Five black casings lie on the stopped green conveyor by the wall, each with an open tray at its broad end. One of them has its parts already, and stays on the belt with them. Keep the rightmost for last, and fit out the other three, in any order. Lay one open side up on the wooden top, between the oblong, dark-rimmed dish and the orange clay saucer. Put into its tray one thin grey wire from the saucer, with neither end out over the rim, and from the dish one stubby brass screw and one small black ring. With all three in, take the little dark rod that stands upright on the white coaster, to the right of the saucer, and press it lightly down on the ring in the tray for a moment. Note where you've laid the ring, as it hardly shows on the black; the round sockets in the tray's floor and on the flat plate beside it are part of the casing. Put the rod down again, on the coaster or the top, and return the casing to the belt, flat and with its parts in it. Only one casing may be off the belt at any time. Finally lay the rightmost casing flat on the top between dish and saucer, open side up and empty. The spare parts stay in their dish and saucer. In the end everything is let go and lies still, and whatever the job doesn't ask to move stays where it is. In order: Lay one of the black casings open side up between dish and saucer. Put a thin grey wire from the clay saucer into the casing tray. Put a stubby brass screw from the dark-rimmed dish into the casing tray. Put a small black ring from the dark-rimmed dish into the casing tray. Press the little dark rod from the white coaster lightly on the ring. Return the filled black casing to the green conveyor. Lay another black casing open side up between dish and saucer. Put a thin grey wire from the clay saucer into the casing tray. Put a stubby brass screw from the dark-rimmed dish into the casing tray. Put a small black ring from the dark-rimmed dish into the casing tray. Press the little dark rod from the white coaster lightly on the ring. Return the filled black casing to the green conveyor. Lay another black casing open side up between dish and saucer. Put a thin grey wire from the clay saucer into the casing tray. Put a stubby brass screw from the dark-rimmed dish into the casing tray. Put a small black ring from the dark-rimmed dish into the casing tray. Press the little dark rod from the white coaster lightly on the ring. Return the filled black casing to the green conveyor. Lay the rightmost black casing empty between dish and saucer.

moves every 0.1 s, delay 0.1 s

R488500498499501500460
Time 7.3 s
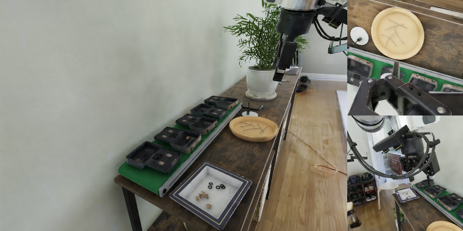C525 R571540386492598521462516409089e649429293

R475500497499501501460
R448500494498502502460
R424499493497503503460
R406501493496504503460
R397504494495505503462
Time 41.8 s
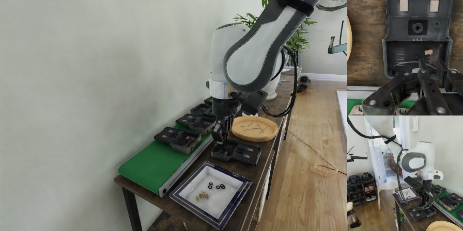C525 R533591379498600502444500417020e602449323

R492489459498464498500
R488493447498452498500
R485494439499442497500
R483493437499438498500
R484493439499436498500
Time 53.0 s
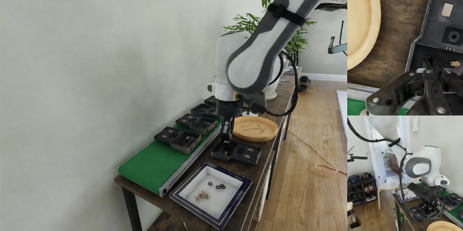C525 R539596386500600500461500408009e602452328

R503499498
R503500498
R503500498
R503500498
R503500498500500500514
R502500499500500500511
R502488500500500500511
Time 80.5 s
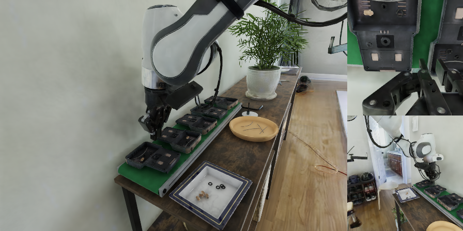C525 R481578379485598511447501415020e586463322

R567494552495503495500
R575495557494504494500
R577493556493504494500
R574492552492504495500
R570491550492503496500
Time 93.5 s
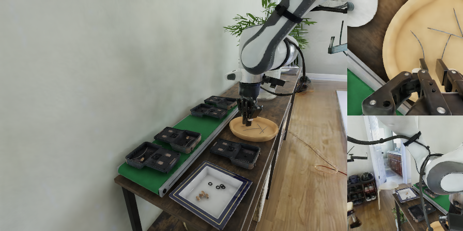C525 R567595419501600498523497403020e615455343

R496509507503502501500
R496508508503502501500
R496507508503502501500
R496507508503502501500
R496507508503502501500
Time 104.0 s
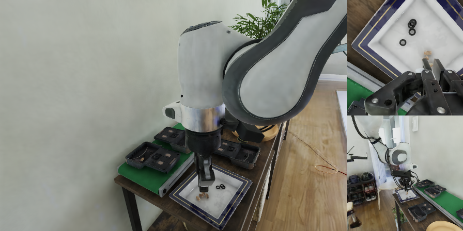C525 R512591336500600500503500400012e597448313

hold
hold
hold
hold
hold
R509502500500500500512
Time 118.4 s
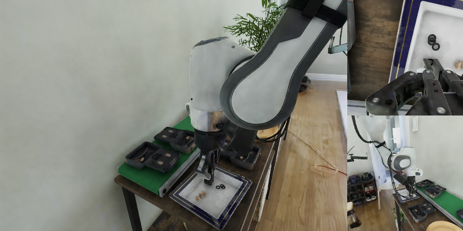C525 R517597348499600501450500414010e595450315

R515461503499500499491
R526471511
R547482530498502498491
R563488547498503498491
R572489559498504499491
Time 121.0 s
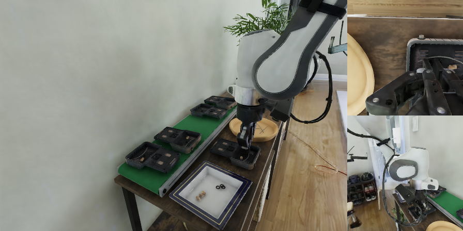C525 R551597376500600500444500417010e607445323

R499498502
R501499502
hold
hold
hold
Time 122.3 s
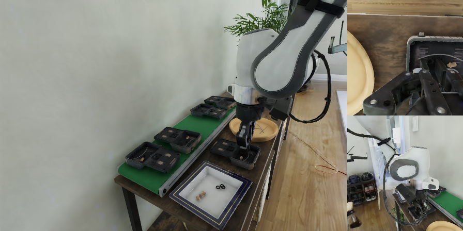C525 R551596376500600500444499417019e608445323

R501455504500503500500
R504440507501506500500
R513443526501517500500
R522452543501528500500
R531472563501540499500
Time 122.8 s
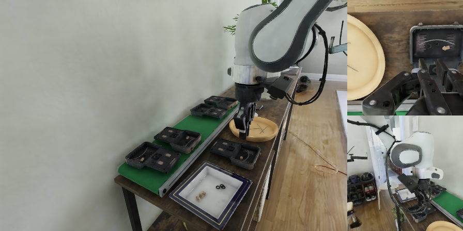C525 R551581381500600499437499423021e614440320

R535488577500548499500
R535499585500552499500
R532505589500554499500
R530509591500555499500
R528510592500555498500
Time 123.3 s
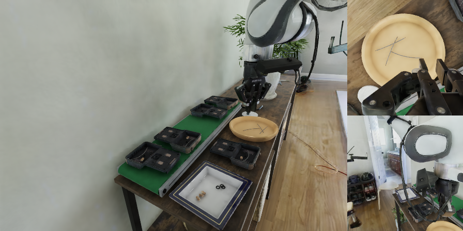C525 R565574409499600500404498473021e616442325

R527510593500555498500
R526509593500555498500
R522509583500547498500
R518510572500540498500
R510516550500527498500
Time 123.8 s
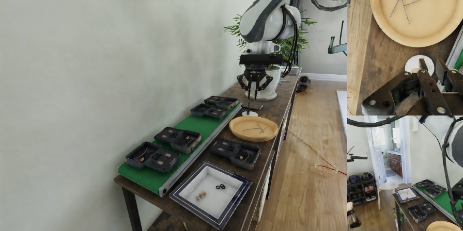C525 R578574440498600499408498539021e612453339

R504522533500518498500
R499519519501510498500
R498513511501506498500
R499507508501504498500
R500503507501503498500
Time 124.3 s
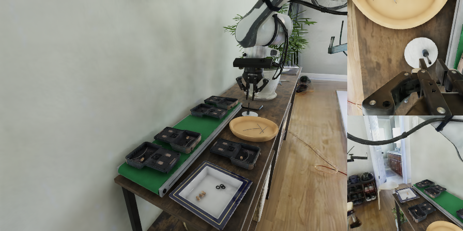C525 R579580449499600499416499555021e610461346

R500502506
R501502505
R502502504
R502502502
R501502501
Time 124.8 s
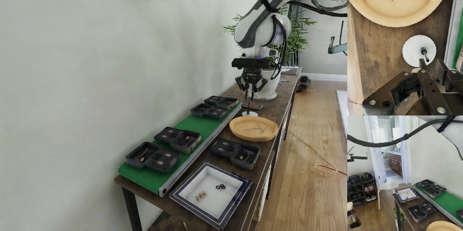C525 R579580450499600500418500557021e609462346

hold
hold
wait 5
R501507499
R501515499
R501520500
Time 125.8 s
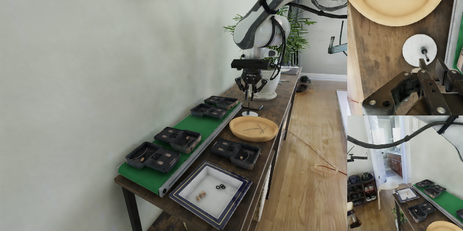C525 R579581450500600500418501557021e608463347

R500522501
R498519503
R496515505502499502500
R495509506502499503500
R495505506502500503500
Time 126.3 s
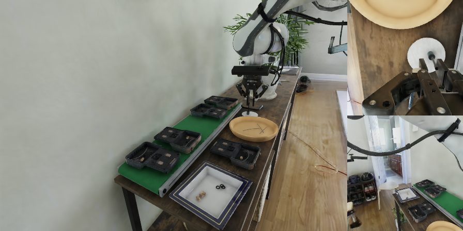C525 R581587449503600498418504557021e607466348

R494503505502500503500
R494503505503500503500
R495503505502500503500
R495503505502500503500
R496503503502499503500
R497502502
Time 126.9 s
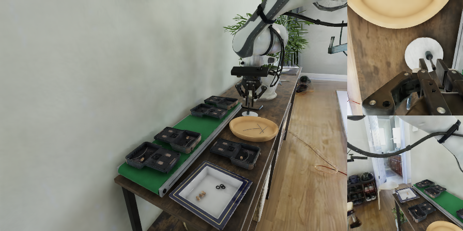C525 R580587450502600499418502557021e607466348

hold
hold
R501500498
R501500498
R501500497
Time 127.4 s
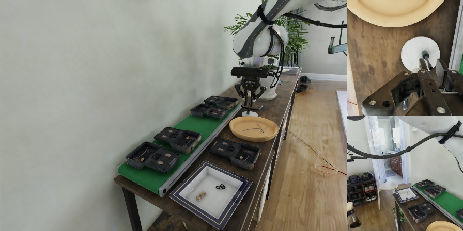C525 R579588451500600500418500557021e607467349

R501500497
R501499498
R501498498
R500498499
R500498499
R500498499500501500480
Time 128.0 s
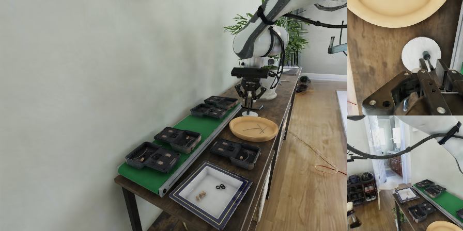C525 R580588451500600500417500556021e607467349

R500497499500501500480
R500497499500500500482
R500498498500500500492
R500488498
R500477499
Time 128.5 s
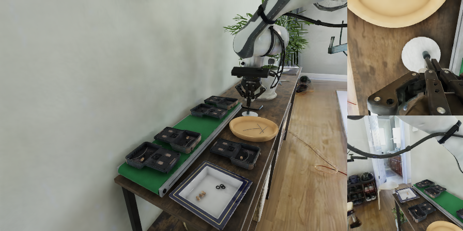C525 R580588451500600500417499556005e608466348

R499470496
R499466491
R495475471498500498496
R491485455498500497496
R485494433498501496496
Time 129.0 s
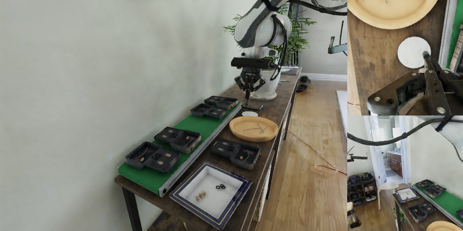C525 R576578448496600502417496556005e609460344

R481498420499501496496
R479498413500501496496
R480497410501501497496
R481495411501501497496
R482494412
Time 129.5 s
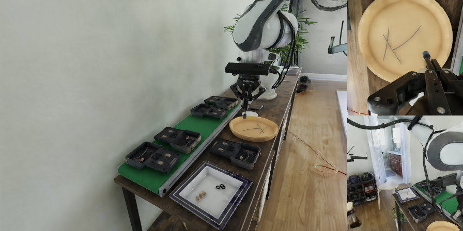C525 R564579419498600499417499555005e609449330

R482494414
R482494416502502499496
R484494426502502499496
R485494436502502499496
R491500457
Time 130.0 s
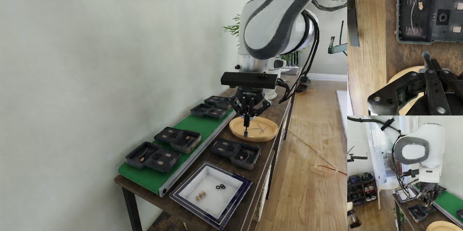C525 R554579385500600498416501555005e612440316

R495506475502502500496
R500513493502502500496
R502518503502503499496
R500518507501503499496
R498518508501503499496
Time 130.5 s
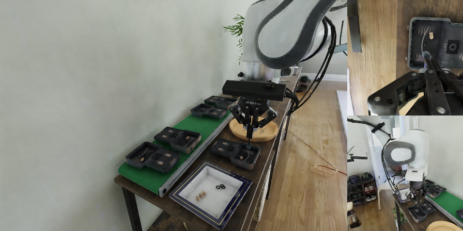C525 R553582374499600499416500555005e614438312

R496514509
R496510510
R496507510
R496504510
R495504510
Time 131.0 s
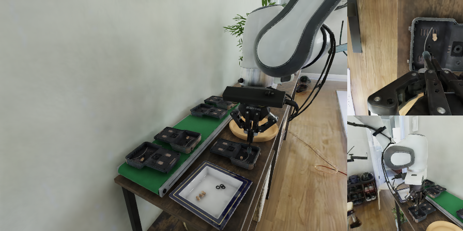C525 R553585374500600499417500556005e611439313

R495504510
R495504509
R496504508
R496503505
R497502503
R498501500
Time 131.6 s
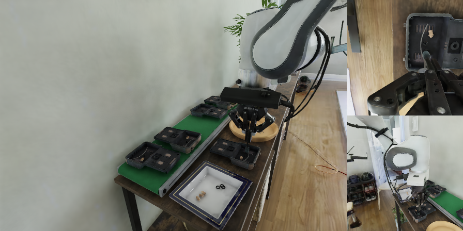C525 R552586377500600500418500557005e610440314

R500501499
R501501499
R501501499
R501502499
R501503499
R501505500
R501507500
R501507500
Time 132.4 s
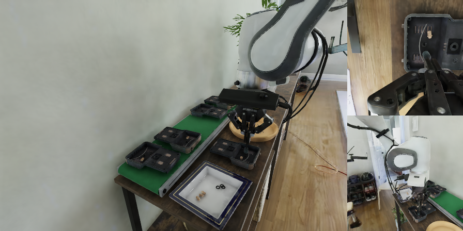C525 R552587377500600500418500557005e609441315

R501507500
R501507500
R501507499
R501507499
R501507499
R501507499
R501507500
R501507499
R501507499
R501507499
R501507499
R501507499
R501494499
R501481499
R502469502
R504458504
R514463520
R523471536
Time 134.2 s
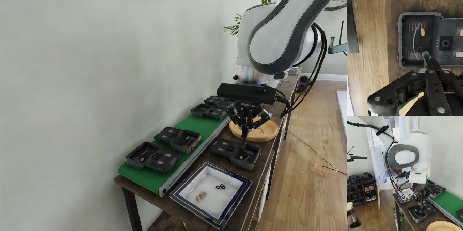C525 R550582379499600501418498557005e611440315

R533482559
R540489576499498498496
R541494587498498498496
R539498591498498498496
R535500591498497498496
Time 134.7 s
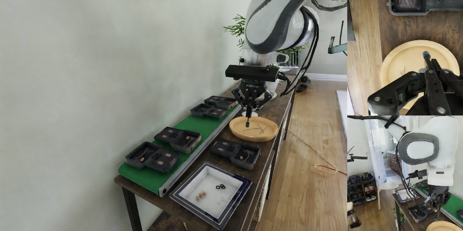C525 R562576404498600502419497559005e613442321

R531501591498497498496
R529500590498497498496
R528499590498497498496
R523499577497497498496
R518499564497497498496
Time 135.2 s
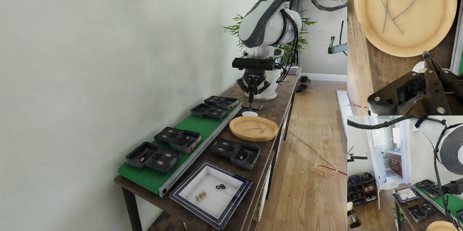C525 R576577437499600502419498559005e610453337

R508507540498497498496
R500514522498497499496
R496518508498497499496
R495518502498497499496
R497509501499497500496
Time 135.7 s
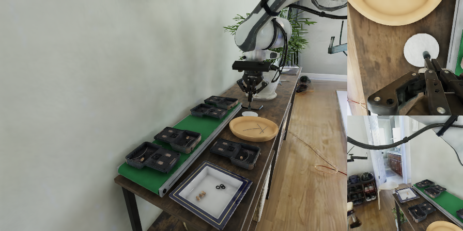C525 R580583450500600501419499558005e608463347

R499501502
R500494504
R500491504
R500491503
R499491502
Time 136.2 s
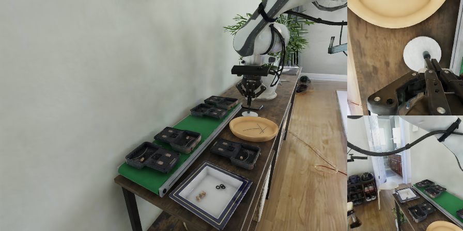C525 R580586450500600500418500558005e607466348

R499493501
R500494499
R501495498
R501496497
R502497497
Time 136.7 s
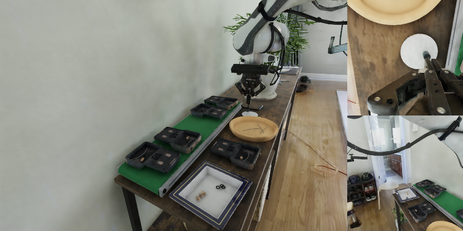C525 R579585451500600501417499556005e608466348

R502498496
R502499496
R502500495
R502500496
R502500496
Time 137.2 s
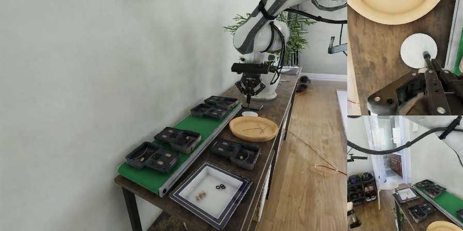C525 R579584451499600501417499556005e608465348

R501500497
R501500498
hold
hold
hold
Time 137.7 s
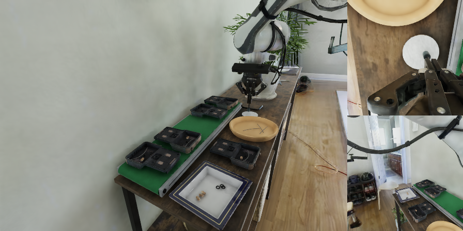C525 R580584451499600500418500557005e608465348

R499504500
R499507500
R499509501
R498511502
R498511503
R497511504
R497510505
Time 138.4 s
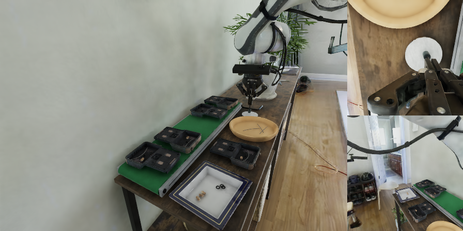C525 R580586449500600499417500556005e608465348

R497509506
R497508507
R497507507
R497507507
R497507507
R497505507
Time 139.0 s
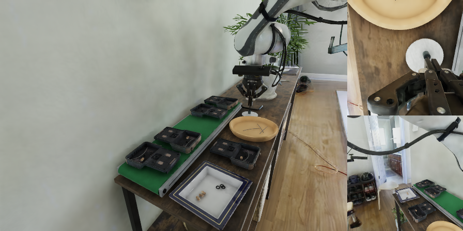C525 R580587449500600499417500556005e608465348

R498503506
R498500505
R498499504
R499498503
hold
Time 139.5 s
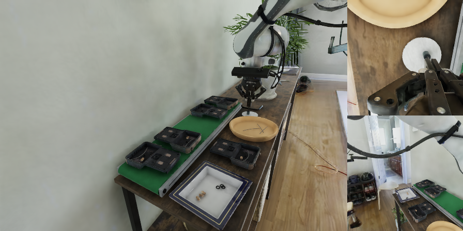C525 R580588450500600501417499556005e607466348

hold
hold
hold
hold
R501500499499500500520
R500500499499500500520
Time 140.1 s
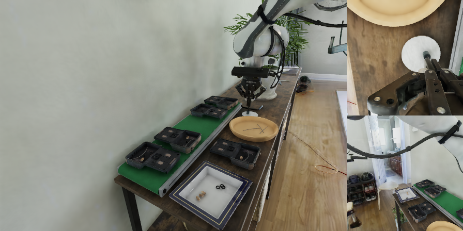C525 R580588451500600501417499556005e607466349

R500489499499500500519
R500477498499500500516
R500470497499500499507
R502465495
R500472483499493499500
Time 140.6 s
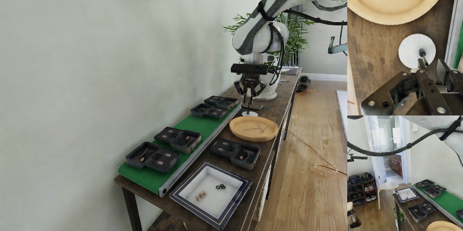C525 R579584452499600501417498556024e608465348

R498481471499485498500
R491490446499470497500
R484495424499459497500
R478495408500450498500
R477493400501445499500
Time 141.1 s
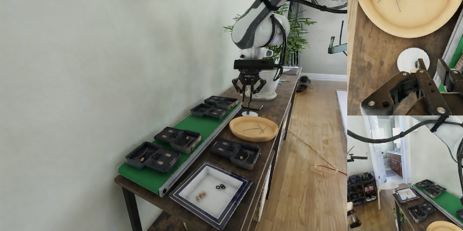C525 R573580441499600499404500529024e609459342

R479492396502443500500
R482491396502442501500
R484491397502442501500
R485491399502441500500
R489492411502447500500
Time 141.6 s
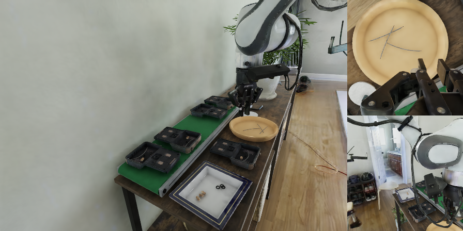C525 R559580408500600498410499457024e612446329

R492493422502454501500
R499506445503467501500
R505518464503478501500
R509530480503488500500
R509537490503493500500
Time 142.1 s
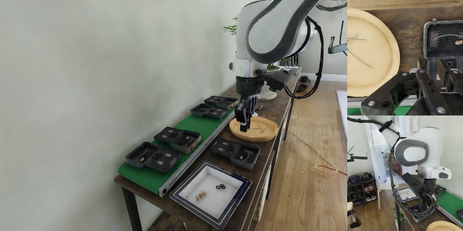C525 R553582385500600498439498421024e614441321

R507536495502496500500
R505533497502497500500
R504526497
R502519498
R501511498
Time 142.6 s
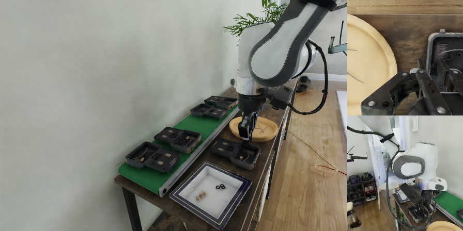C525 R555594383500600498442499419024e610445325

R501505499
hold
hold
hold
R500500499501499501476
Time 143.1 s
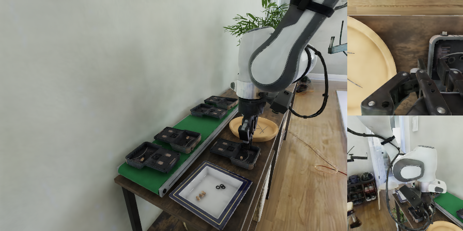C525 R555596383500600499442499418024e609446326

R501500498501499500476
R502500498501499500478
R503500498501500500488
R503488498
R503476498
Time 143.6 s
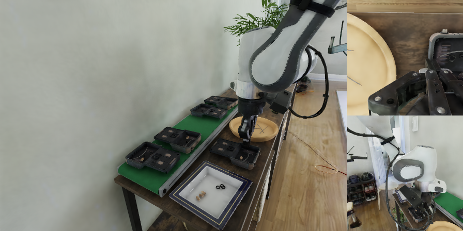C525 R554596384500600500443499418003e609445325

R503456498
R504438497
R506436495
R508441494
R505460500499502498497
